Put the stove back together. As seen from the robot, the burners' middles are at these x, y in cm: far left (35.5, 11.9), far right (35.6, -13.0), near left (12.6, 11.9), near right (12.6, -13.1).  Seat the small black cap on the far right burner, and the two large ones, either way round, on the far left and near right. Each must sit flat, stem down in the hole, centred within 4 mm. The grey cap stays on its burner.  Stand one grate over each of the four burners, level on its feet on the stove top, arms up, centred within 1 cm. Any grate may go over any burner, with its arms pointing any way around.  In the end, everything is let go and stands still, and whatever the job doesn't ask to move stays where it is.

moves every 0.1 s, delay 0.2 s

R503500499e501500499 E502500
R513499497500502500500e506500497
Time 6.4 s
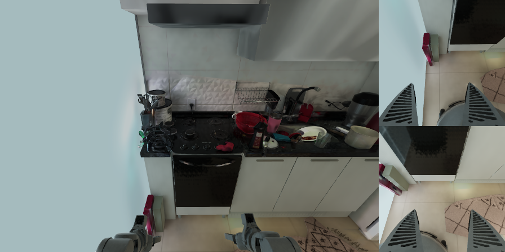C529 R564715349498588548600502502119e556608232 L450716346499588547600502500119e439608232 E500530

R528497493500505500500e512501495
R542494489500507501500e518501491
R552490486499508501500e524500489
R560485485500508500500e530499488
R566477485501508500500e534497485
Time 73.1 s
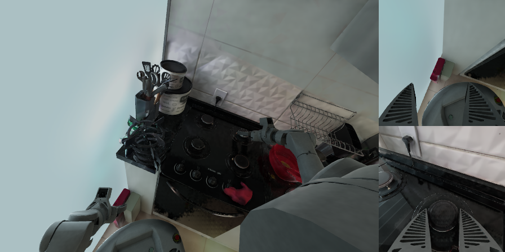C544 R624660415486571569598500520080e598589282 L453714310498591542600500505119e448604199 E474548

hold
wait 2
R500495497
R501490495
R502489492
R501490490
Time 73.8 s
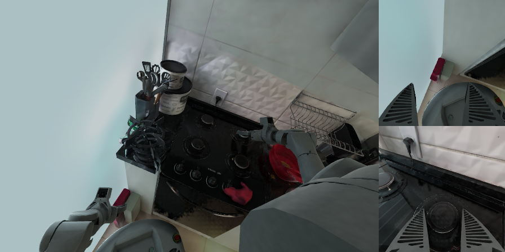C544 R625658415486570570598500520081e599589281 L453714310497591542600500505119e448604199 E474548

R501491491
R501491491499500500511
R501490491499500500511
R500491492499500500506
R500496494
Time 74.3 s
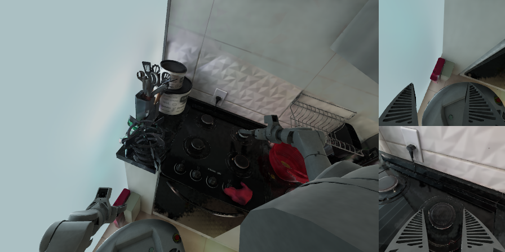C544 R626651412486570570598500520091e601588278 L453714310497591542600500505119e448604199 E474548

R500500496
R500502498
R500502498
R500501498
hold
hold
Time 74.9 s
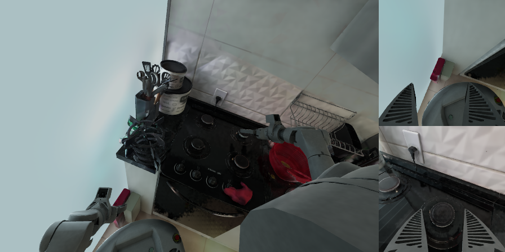C544 R626650410486571569598500520091e602588277 L453714310498591542600500505119e448604199 E474548

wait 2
R489496506501498500500e499500501
R458484521504494500500e498500505
R416470536506489500500e497500510
R378457540508484501500e496498516
R349450528508479501500e496497519
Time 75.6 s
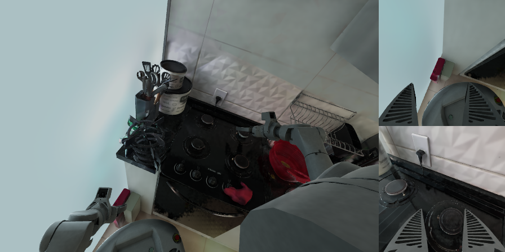C544 R608646417480568570596500528091e602588278 L453714310498591542600500505119e448604199 E474548

R332452505507476501500e496496520
R399469498505486501500e498497513
R402474480503485500500e498497512
R370480451501479500500e498495515
R362481429500476500500e499494515
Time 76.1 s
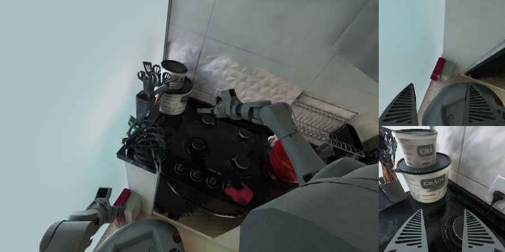C544 R542630418456562565582500557091e600586285 L453714310498591542600500505119e448604199 E474548

R395487426500480498500e500494514
R428493436499484497500e500495511
R460495460500490498500e500496508
R486495487501496499500e500498504
R498498499
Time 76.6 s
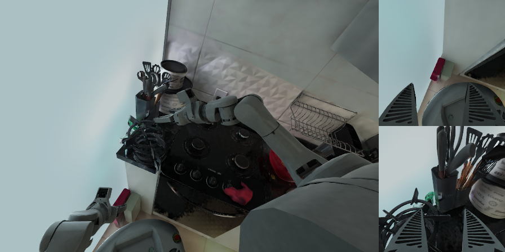C544 R492626384438564545559501580091e600585290 L453714310498591542600500505119e448604199 E474548

hold
hold
hold
hold
hold
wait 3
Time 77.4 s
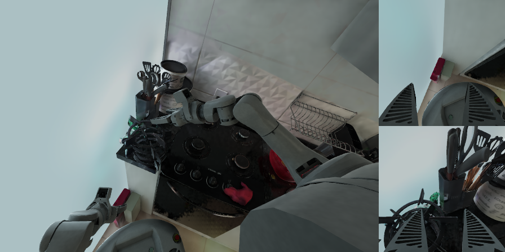C544 R491625383438564545559500581091e600584290 L453714310498591542600500505119e448604199 E474548

hold
R499506500
R499512501
R499514501500501500500
R499514500
R499513500
R500510501
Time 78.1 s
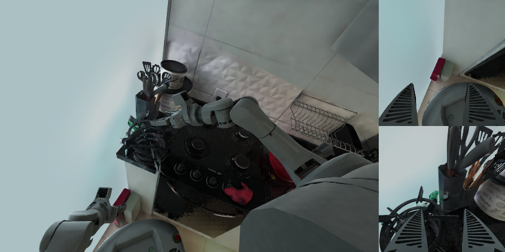C544 R491630384439565545559500581091e600585289 L453714310498591542600500505119e448604199 E474548

R500508499
R500505499
R500503499
R500502499
R500502499
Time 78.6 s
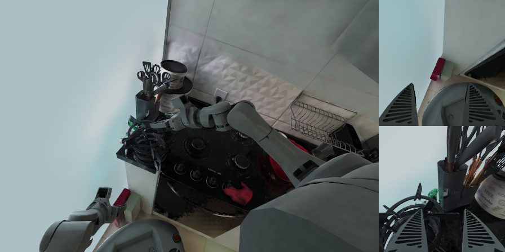C544 R491633384439565546559499581091e599586288 L453714310498591542600500505119e448604199 E474548

R500502499
R500501499500501501464
R500501499500501500464
R501500501500500500482
R501500501500500500483
R501499501500500500483
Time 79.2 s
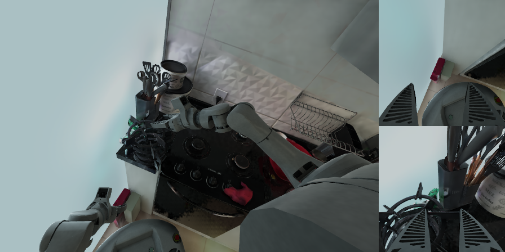C544 R491633384438564545560500580073e599586288 L453714310498591542600500505119e448604199 E474548

R500496501
R500493501
R500488501
R499483501
R498482501
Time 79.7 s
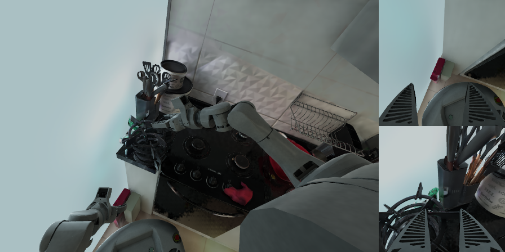C544 R491632383439565545560500580073e599585288 L453714310498591542600500505119e448604199 E474548

R498482501
R498482501
R498488501
R497494501
R498496501
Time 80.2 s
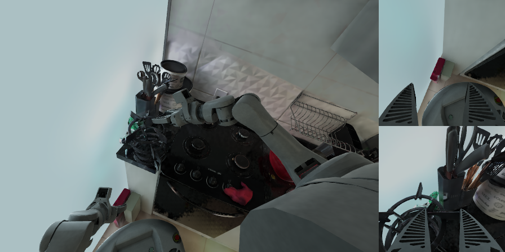C544 R492626384439565545560500580073e599585290 L453714310498591542600500505119e448604199 E474548

R498496500
R498497500
R498497500
R498497500
R498497501
R499498501
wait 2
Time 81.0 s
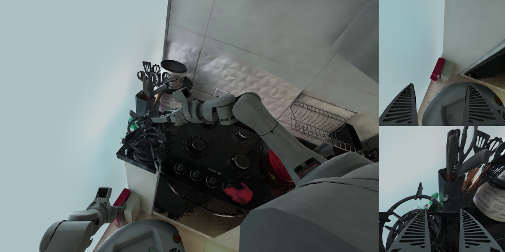C544 R491625384439565545560500580073e599584290 L453714310498591542600500505119e448604199 E474548

hold
R507502502499501501490e502500497
R526505506495503502490e509497490
R550511508491505504490e517494482
R567512506489506506490e523490476
R571511501489506506490e524488474
R563509497491504504490e521487478
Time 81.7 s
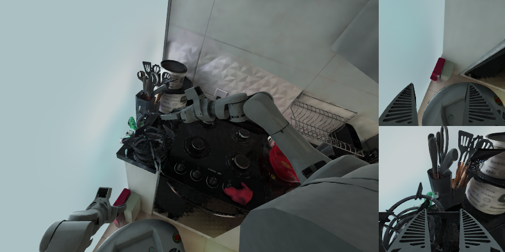C544 R508623389437564544564511576073e603582286 L453714310498591542600500505119e448604199 E474548

R543507495494502502490e514491485
R518507495497501501490e506496492
R504505496
R500503498
hold
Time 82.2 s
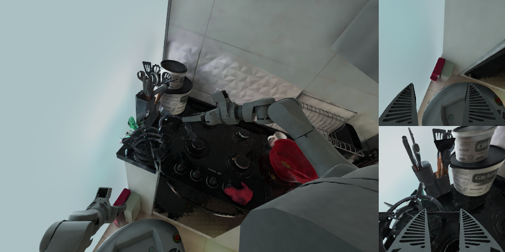C544 R526625388436564541566520572073e610579280 L453714310498591542600500505119e448604199 E474548

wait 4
R504502505500501500490e499500502
R514505522501505499490e497502506
R529508544503509499490e493503511
R545510564505513498490e490505516
R557513572506515497490e487505519
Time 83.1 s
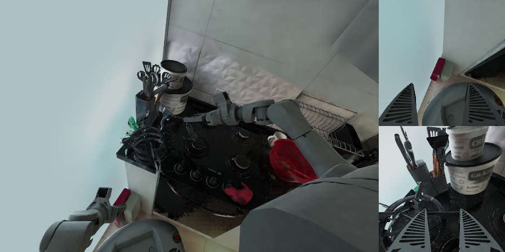C544 R532628396439564546571519568073e608579282 L453714310498591542600500505119e448604199 E474548

R565515573506517496490e486505522
R569517570506517495490e485503523
R570517562505515494490e485502524
R566515552504514494490e486500523
R556511540504511495490e488500520
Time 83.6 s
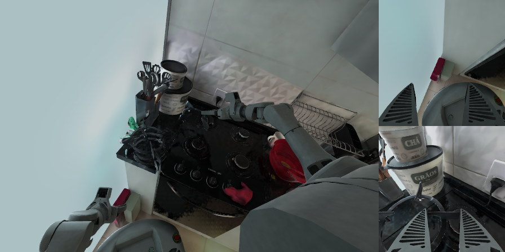C544 R565640428460565565588508547073e603581290 L453714310498591542600500505119e448604199 E474548

R544507529503508495490e490499515
R525503518502505497490e494499510
R509498510e497499505
R503497505
R501497502
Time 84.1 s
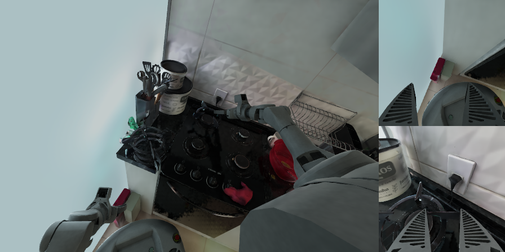C544 R583645440472565571593501535073e598581296 L453714310498591542600500505119e448604199 E474548

R501498502
R501498502
R501498502
R501498502
R501499501
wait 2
R500505500
R500511500
R500515500
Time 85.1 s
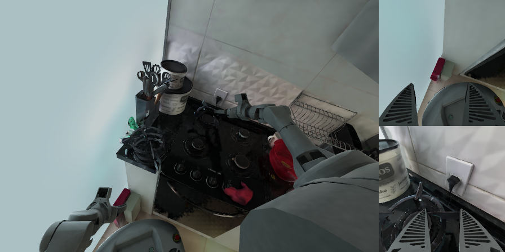C544 R583645441473564572594500535073e598582297 L453714310498591542600500505119e448604199 E474548

R499515500
R498514500
R498512500
R498509500
R498506500
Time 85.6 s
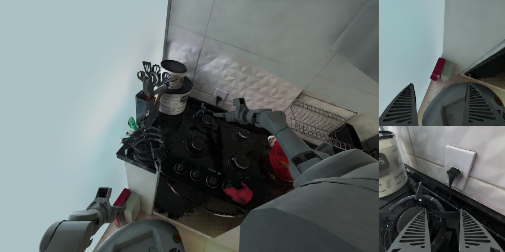C544 R584653441473564572594500535073e596583297 L453714310498591542600500505119e448604199 E474548

R498505500
R498503500
R498502500
R498502499
R498503499
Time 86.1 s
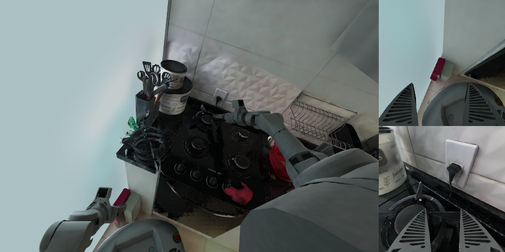C544 R584655441473564572594500535073e595584297 L453714310498591542600500505119e448604199 E474548

R499503499
R499502499499500500520
R498500500500500500520
R498501499500500500517
R500503498
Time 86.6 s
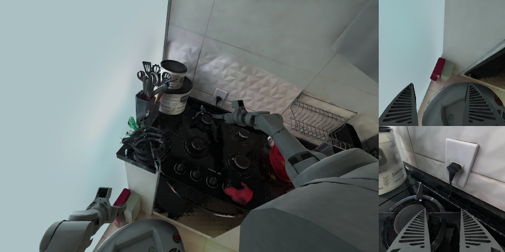C544 R583655441473564572594500535089e594584298 L453714310498591542600500505119e448604199 E474548

R501503497
R501503498
R500502498
R500495499
R500489499
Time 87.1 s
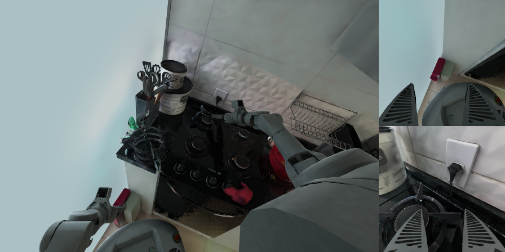C544 R583655441473564572594500535092e595584297 L453714310498591542600500505119e448604199 E474548

R501486499
R501487499
R501489499
R501491499
R501493499
